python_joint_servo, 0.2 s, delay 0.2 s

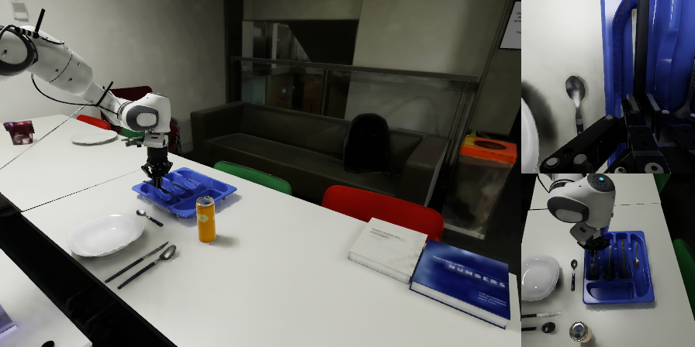R joints 26 39 -22 -97 19 124 89, 631 77 87, -14 0 -99, 99 -6 -14, 11. Camera 9 -831 626, 75 51 -42, 57 -82 3
arm.servo_j([0.453, 0.676, -0.391, -1.689, 0.327, 2.159, 1.553])
arm.gripper.move(0.011)

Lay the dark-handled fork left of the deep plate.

arm.servo_j([0.466, 0.646, -0.389, -1.741, 0.326, 2.191, 1.534])
arm.gripper.move(0.000)
